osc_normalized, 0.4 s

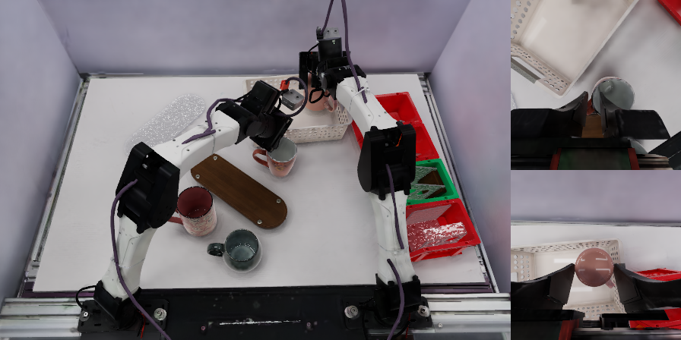R 629 -196 120, 79 0 -61, 1 -100 2, 78. L 427 -51 99, 45 -45 -77, -70 -72 1, 26. Camera -173 2 946, 52 -1 -86, -1 -100 0

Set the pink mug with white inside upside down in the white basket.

[0.011, 0.001, -0.069, -0.003, 0.020, 0.000, 0.21, 0.008, 0.007, -0.002, 0.003, -0.002, 0.005, 0.44]
